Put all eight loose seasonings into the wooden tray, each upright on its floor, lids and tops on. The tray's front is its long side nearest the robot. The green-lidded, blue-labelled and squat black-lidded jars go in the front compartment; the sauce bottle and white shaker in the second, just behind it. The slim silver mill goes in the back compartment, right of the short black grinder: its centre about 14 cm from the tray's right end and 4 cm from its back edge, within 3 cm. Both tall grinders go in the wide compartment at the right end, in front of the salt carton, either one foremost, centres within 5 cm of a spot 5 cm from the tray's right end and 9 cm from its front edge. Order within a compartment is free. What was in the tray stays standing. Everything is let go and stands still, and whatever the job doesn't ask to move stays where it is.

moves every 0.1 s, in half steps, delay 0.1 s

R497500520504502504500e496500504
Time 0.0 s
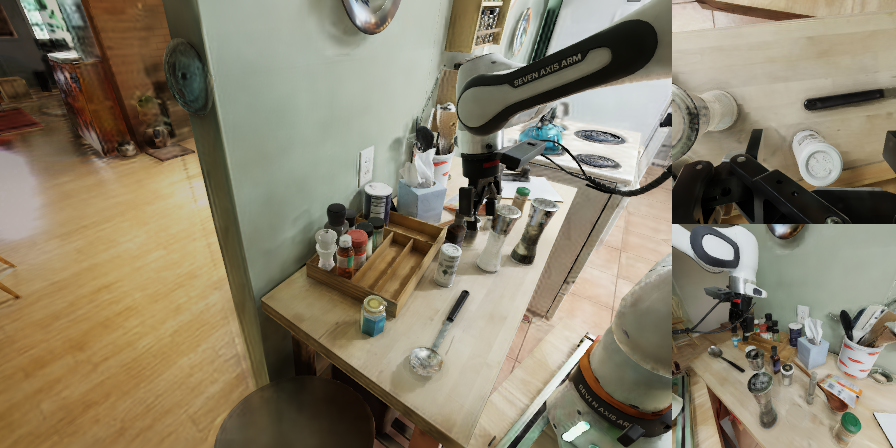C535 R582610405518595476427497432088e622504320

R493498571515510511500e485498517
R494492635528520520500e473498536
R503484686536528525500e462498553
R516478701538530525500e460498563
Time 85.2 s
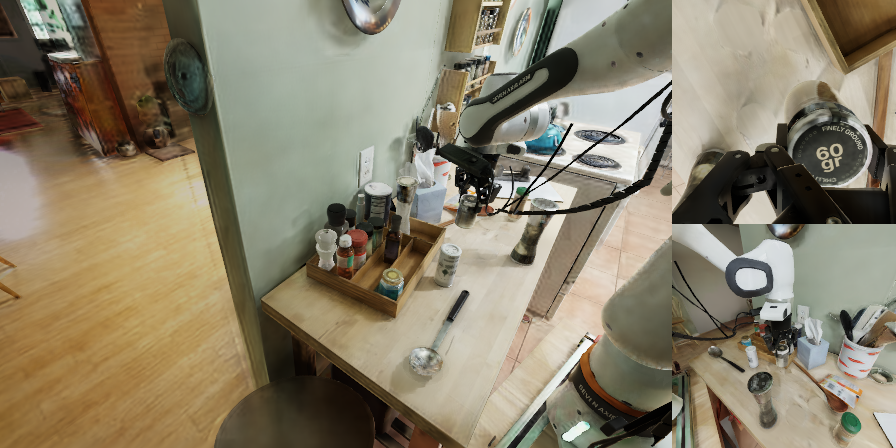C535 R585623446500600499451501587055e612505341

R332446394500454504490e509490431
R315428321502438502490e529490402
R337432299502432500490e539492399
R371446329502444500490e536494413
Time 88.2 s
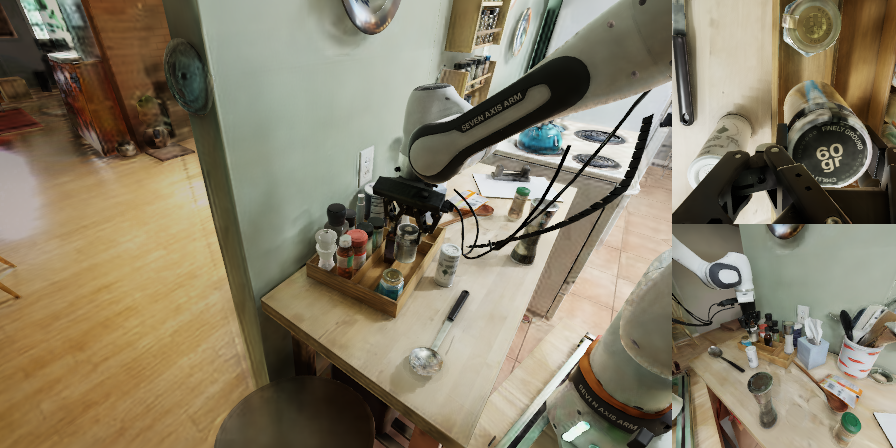C535 R541627410500600500416500555055e610504330

R502542498
R506520498
R506506498
R504502498
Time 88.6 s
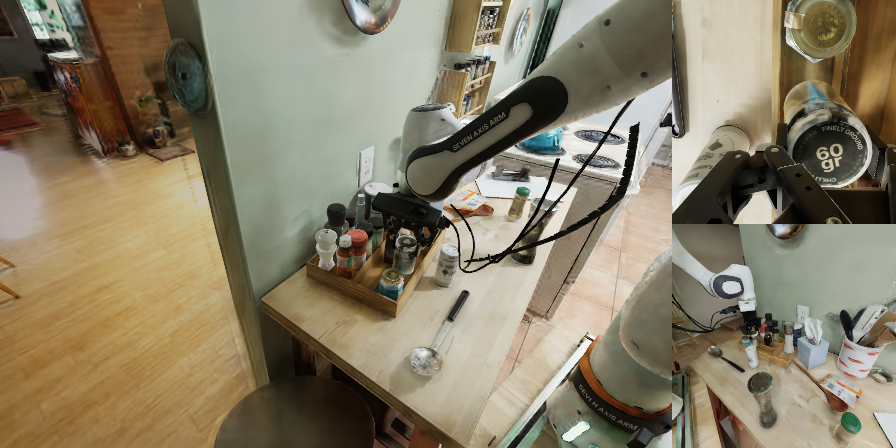C535 R542632410500600499416501555055e608504333

hold
hold
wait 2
R500512498
R500526498
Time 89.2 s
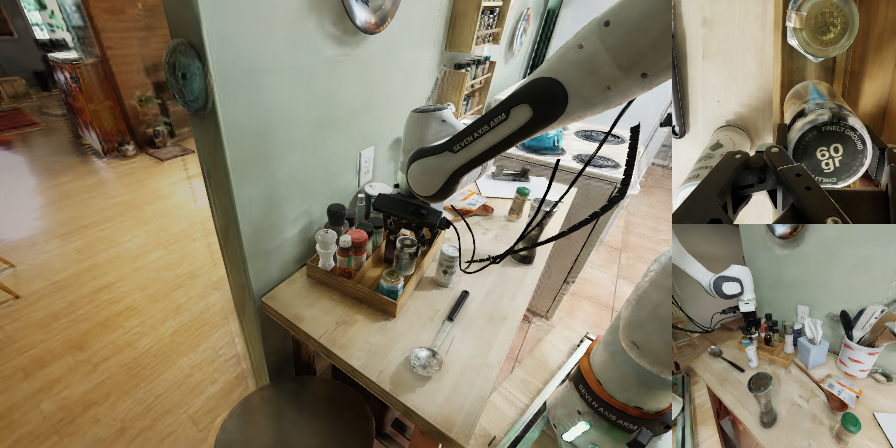C535 R542633410500600499417500555055e608504333

R500536498
R498540500
R498536500
R496530502
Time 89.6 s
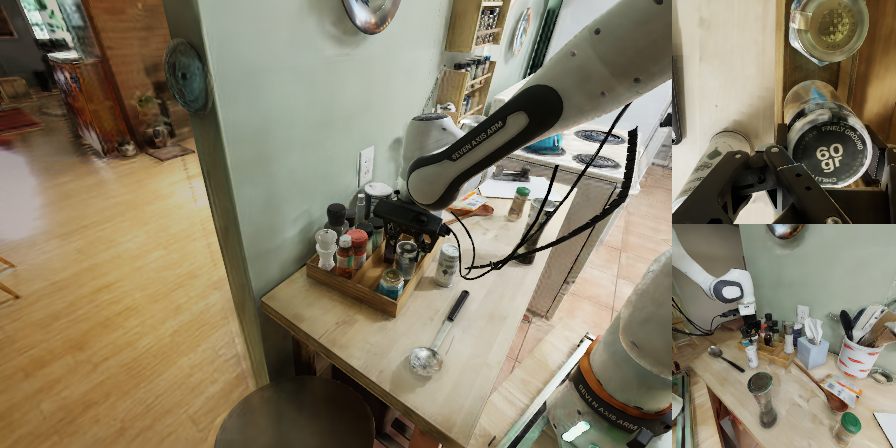C535 R542637409500600500416500555055e606505335

R496526502
R496518502
R498518502
R498520502
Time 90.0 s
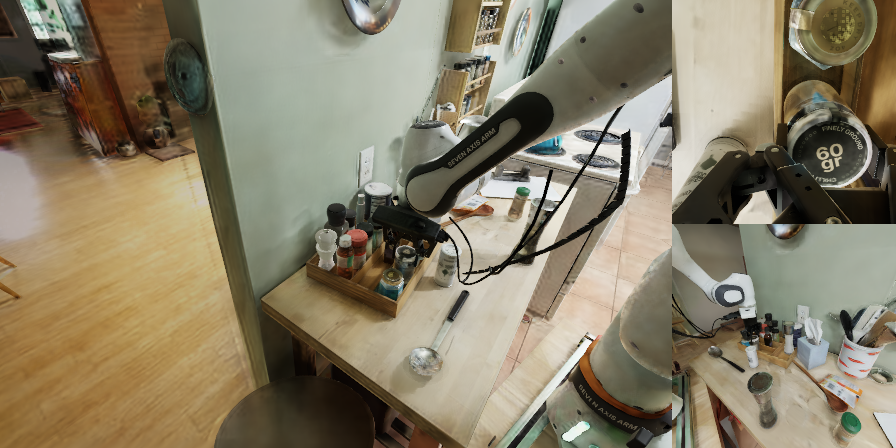C535 R542640409500600499416500555055e605505337

R498520502
R498516500
R498510500
R498506502
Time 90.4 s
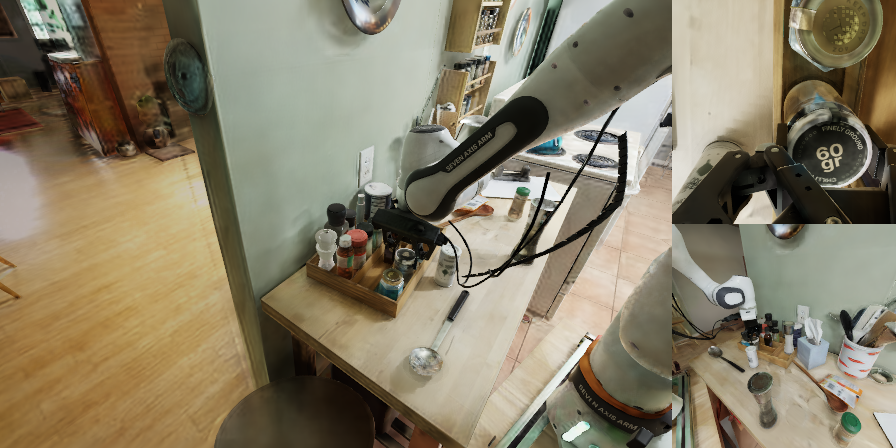C535 R542642409500600499416500555055e604505338

R498504502
hold
hold
hold
hold
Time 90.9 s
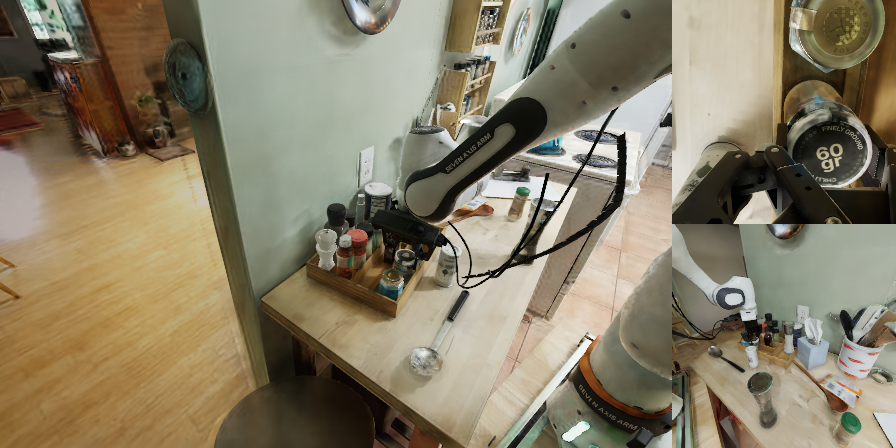C535 R542643409500600499416500555055e603506339

hold
R498500502502500500514
R498500502502500500512
R498502500500500500512
R500502498500502498506
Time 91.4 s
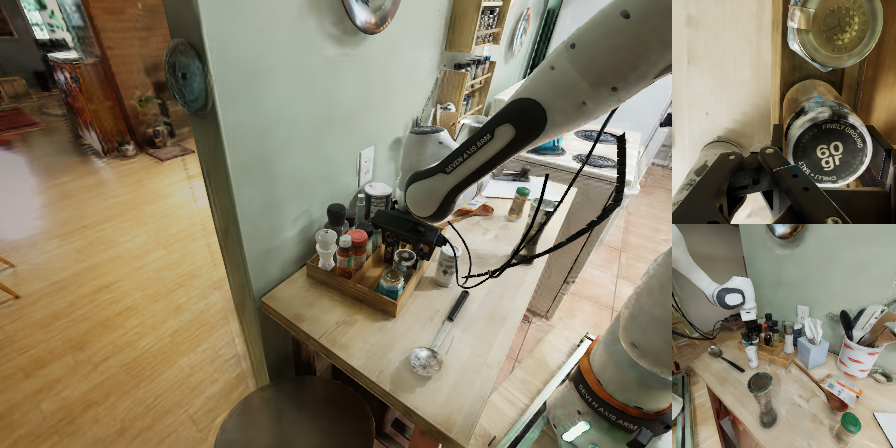C535 R542643410500600500416500555064e603506339

R500470498
R500440498
R512414497498500500507
R524396492498500500507
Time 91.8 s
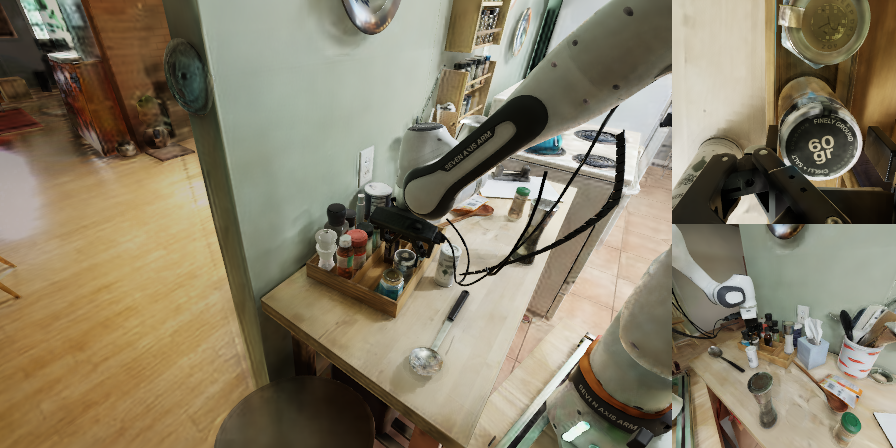C535 R541640411500600501417500555068e604505337

R527418490498500500506
R525446488
R521474488
R519490489
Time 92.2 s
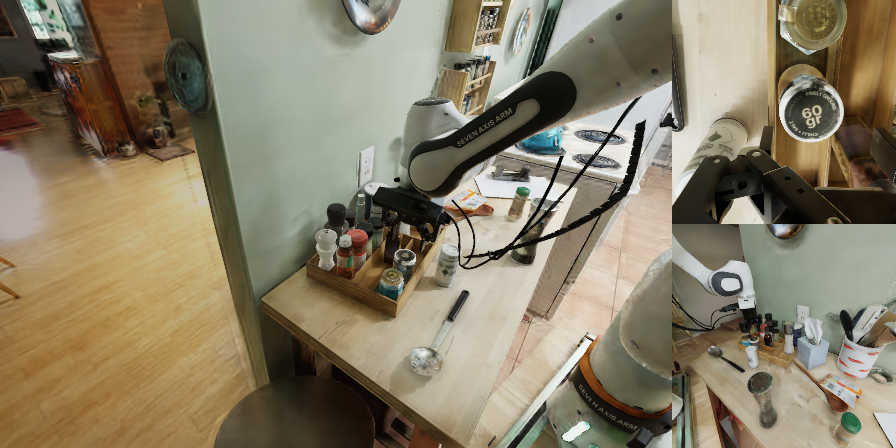C535 R542628411499600502417498556074e609504331

R519496489
R515496491
R511496491
R506496494
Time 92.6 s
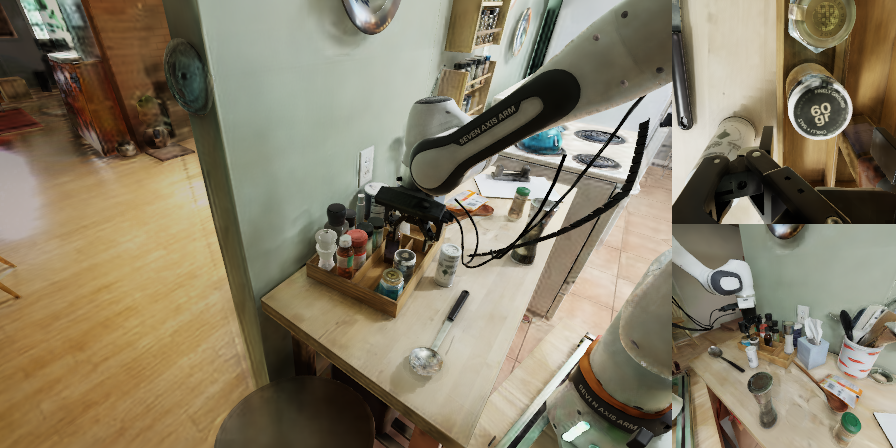C535 R544629410501600500417500556074e610504331

R502496494
R500498496
hold
hold
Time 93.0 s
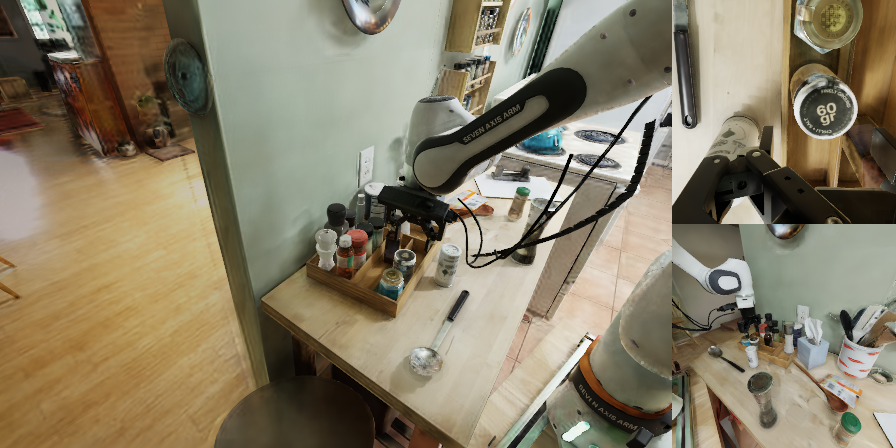C535 R544628409500600500417500555074e611504330

hold
hold
R502500504500498500500e498500502
R512500505500490500500e504500498
R527498506500480498500e509500491
